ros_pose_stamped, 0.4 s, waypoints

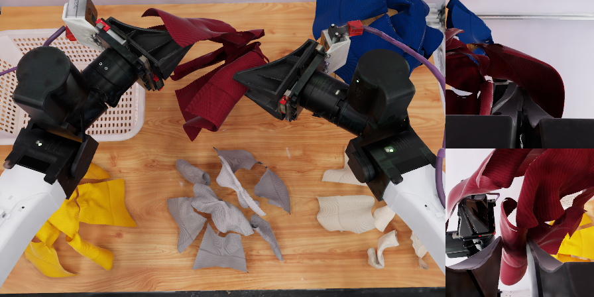R 406 -38 315, 59 79 -18, -8 -17 -98, 28. L 445 47 374, 74 -67 1, -1 0 100, 0. Camera 149 1 823, 28 0 -96, -2 -100 0
right_pose: {position: {x: 0.4057, y: -0.0376, z: 0.3146}, orientation: {x: -0.734, y: 0.230, z: -0.214, w: 0.602}}
right_gripper: {position: 0.0277}
left_pose: {position: {x: 0.4454, y: 0.0467, z: 0.3740}, orientation: {x: 0.645, y: 0.285, z: 0.289, w: 0.647}}
left_gripper: {position: 0.0000}

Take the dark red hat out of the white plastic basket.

right_pose: {position: {x: 0.4061, y: -0.0385, z: 0.3138}, orientation: {x: -0.737, y: 0.230, z: -0.210, w: 0.600}}
right_gripper: {position: 0.0000}
left_pose: {position: {x: 0.4678, y: 0.0478, z: 0.3864}, orientation: {x: 0.652, y: 0.292, z: 0.281, w: 0.641}}
